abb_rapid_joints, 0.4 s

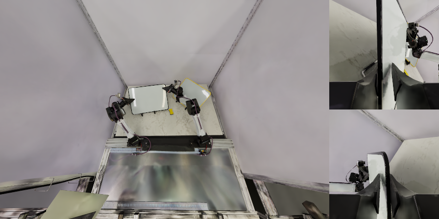R joints 21 151 109 54 -35 64, 577 48 160, 54 82 20, 54 -15 -83, 15. L joints 33 127 59 82 73 -64, 445 394 126, 77 -63 7, -43 -44 78, 21. Camera -165 16 949, 50 2 -86, 1 -100 -2
T_ROB_R: MoveAbsJ [20.5,150.6,109.1,53.7,-35.0,63.8], vmax, fine, tool0;
T_ROB_R: g_MoveTo 15.0;
T_ROB_L: MoveAbsJ [33.4,127.3,58.8,81.8,72.8,-63.9], vmax, fine, tool0;
T_ROB_L: g_MoveTo 20.6;

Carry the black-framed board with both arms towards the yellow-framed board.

T_ROB_R: MoveAbsJ [19.6,145.4,101.0,59.4,-31.7,62.5], vmax, fine, tool0;
T_ROB_R: g_MoveTo 0.0;
T_ROB_L: MoveAbsJ [29.7,126.8,64.4,72.8,71.1,-58.6], vmax, fine, tool0;
T_ROB_L: g_MoveTo 14.3;
